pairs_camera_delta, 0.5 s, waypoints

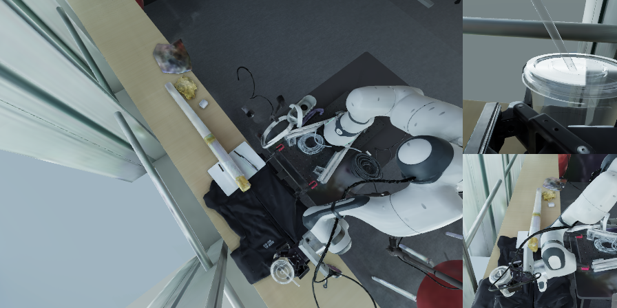R 212 507 804, -72 68 9, -66 -72 19, 83. Camera 1102, 0 -28 -96

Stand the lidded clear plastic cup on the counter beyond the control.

position x=+65 y=+104 z=-7 rotation rx=+0.4 ry=-2.9 rz=-14.3 grip=-1
